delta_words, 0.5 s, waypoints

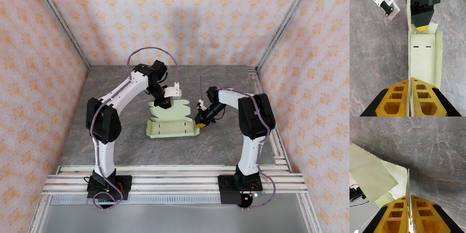R 120 815 404, -58 77 -28, 80 60 0, 1. L -25 698 455, 47 88 -8, 1 -10 -100, 1. Camera 851, 0 87 49, 100 0 0

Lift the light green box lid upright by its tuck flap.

R right 0 tipaway 0 close 1 L up 1 near 1 tipaway 0 close 1
